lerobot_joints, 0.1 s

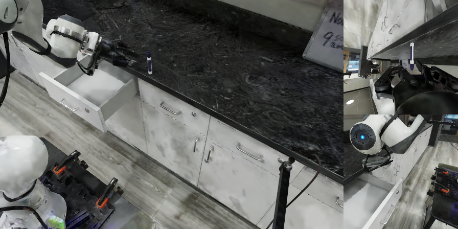R joints 46 31 -20 -113 -70 121 132, 636 111 94, 51 -74 -43, 82 57 -3, 51. Camera 0 -492 790, 53 35 -77, 56 -83 0
{"j1.pos": 46.2, "j2.pos": 30.8, "j3.pos": -19.8, "j4.pos": -113.2, "j5.pos": -70.0, "j6.pos": 120.5, "j7.pos": 132.0, "grip.pos": 59}

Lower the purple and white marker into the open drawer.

{"j1.pos": 45.8, "j2.pos": 32.8, "j3.pos": -20.5, "j4.pos": -110.7, "j5.pos": -71.0, "j6.pos": 121.5, "j7.pos": 133.1, "grip.pos": 58}
